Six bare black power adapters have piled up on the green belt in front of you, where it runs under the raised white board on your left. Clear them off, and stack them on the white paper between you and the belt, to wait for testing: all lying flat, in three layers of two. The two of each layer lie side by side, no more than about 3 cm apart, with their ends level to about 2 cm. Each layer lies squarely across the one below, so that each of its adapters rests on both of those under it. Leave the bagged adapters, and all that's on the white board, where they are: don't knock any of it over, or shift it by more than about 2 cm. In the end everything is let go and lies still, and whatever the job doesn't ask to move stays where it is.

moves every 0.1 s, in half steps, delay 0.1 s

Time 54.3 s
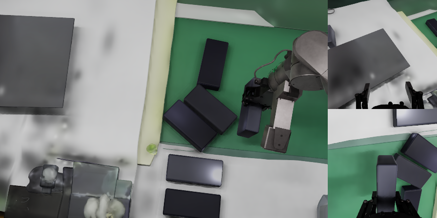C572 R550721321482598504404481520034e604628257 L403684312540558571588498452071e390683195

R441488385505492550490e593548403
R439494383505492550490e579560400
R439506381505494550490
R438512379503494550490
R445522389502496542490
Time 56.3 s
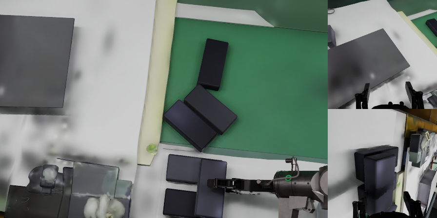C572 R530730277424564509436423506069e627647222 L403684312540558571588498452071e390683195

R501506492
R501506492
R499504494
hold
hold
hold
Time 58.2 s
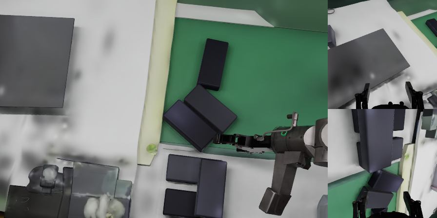C572 R535722304446582519418444511069e621642236 L403684312540558571588498452070e390683195

R485494642516516460500
R485504638515514462500
R485504642515514464500
R490514629513512469500
R489522616512510473500e397524562
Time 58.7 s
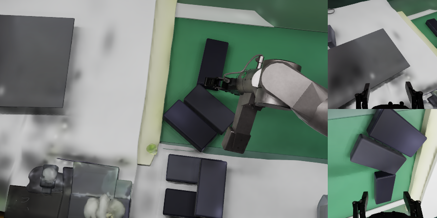C572 R533724339481592535405473518069e601642260 L403684312540558571588498452070e390683195

R494530581508508481500e421530540
R488534547503506492500
R496520522
R501506508
hold
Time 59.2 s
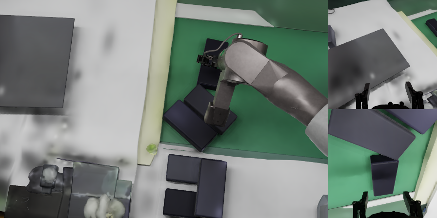C572 R532729354494591540404484522069e585647268 L403684312540558571588498452070e390683195

hold
R501514508
R501528516
R500542516
R500548518
R499544510
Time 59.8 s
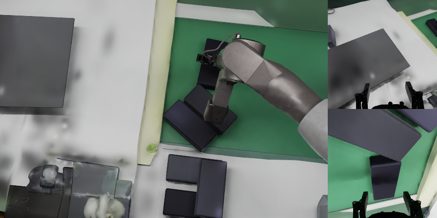C572 R532735357494591541404484522069e582649269 L403684312540558571588498452070e390683195

R498538502
R490520501
R486506503
R490510505
R498520502
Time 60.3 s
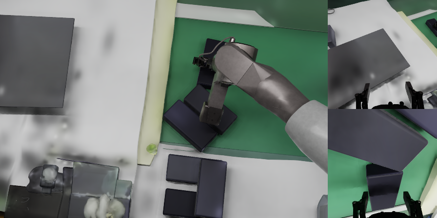C572 R530741358494591540404484522069e577653270 L403684312540558571588498452070e390683195

R502522500497500488500
R502518500496500476500
R496508500496498478460
R500506498497500484460
R504504502499500492460
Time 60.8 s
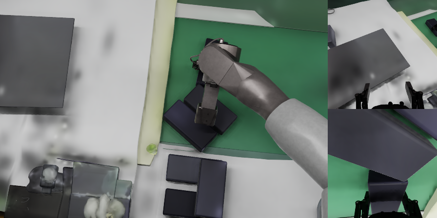C572 R530745358506592538402497522060e569654271 L403684312540558571588498452070e390683195

R504504500500500496460
R504486500500500498460
R504470498
R502442502
R501422510e526476502
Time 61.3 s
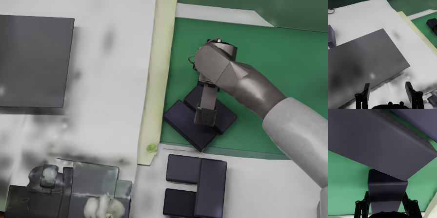C572 R531741357509593536402501522060e568653272 L403684312540558571588498452070e390683195

R499444512e516488500
R497476508
R498492502
R500494504
R500494504
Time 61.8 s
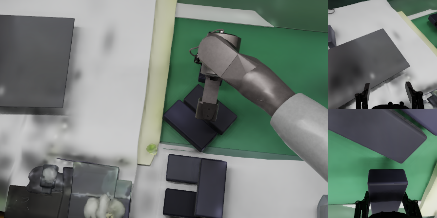C572 R531735358508592537402500521060e571651272 L403684312540558571588498452070e390683195

R500494504
R498496502
hold
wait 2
R495486484
R491472467
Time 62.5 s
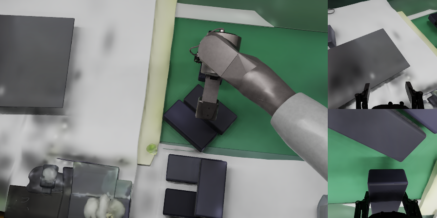C572 R531734358509592538402500522060e573650271 L403684312540558571588498452070e390683195

R478464432
R471462406500496502490
R461466383498492502490
R460468375500492500490
R457474367500492500490e535466489
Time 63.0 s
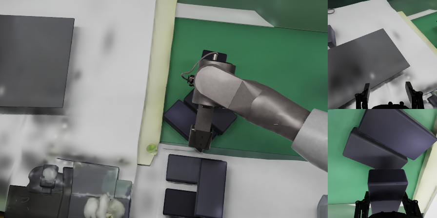C572 R525725337508592538402500521060e584646269 L403684312540558571588498452070e390683195

R457478365500492502490e522460494
R464482369500492498490
R464488369500492498490
R459500365500492500490
R457506363498492500490e463458516
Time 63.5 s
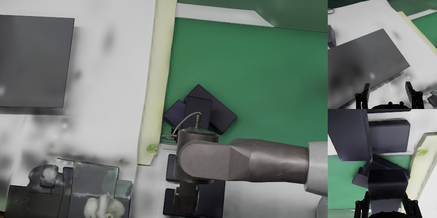C572 R515721303506592539402500517060e588641268 L403684312540558571588498452070e390683195

R464524371498492498490e446468521
R467536383502490498490
R478558416500492498490
R487570445496494498490e449510513
R498556474e461494510
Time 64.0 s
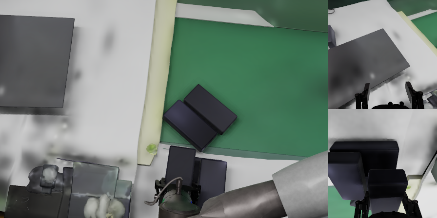C572 R506731276504592538401499513060e576638272 L403684312540558571588498452070e390683195

R504534496
R502518502502500500514
R500510498500500500511e478476504
R499506494498500500509e480476504
R504502504
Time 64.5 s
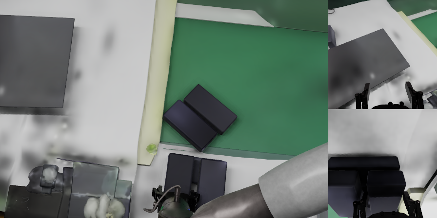C572 R506735275504592538401499512068e571636273 L403684312540558571588498452070e390683195

R504504500
R504504498
R502504496
R502504496
hold
